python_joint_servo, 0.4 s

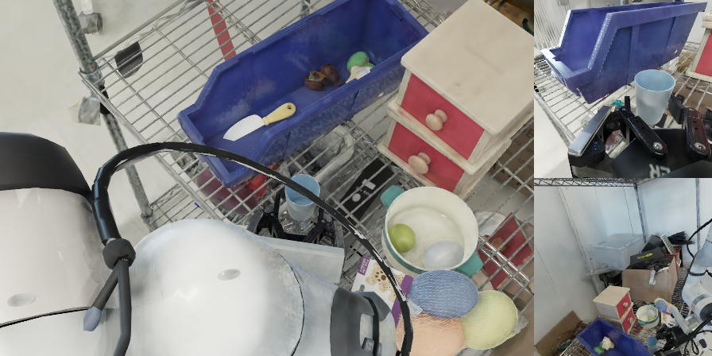R joints -25 51 10 -119 113 120 7, 604 32 24, 68 66 -31, 70 -72 -1, 59. Camera 328 -250 885, 27 36 -89, 79 -61 0
arm.servo_j([-0.439, 0.894, 0.167, -2.076, 1.971, 2.086, 0.127])
arm.gripper.move(0.059)

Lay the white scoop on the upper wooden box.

arm.servo_j([-0.463, 0.710, 0.141, -2.208, 1.876, 2.134, 0.190])
